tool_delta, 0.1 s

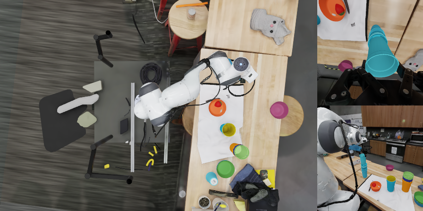R 456 1706 197, 28 96 0, 0 0 100, 75. Camera 2015, -2 100 0, 100 2 0

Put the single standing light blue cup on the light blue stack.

R508501551498498501460
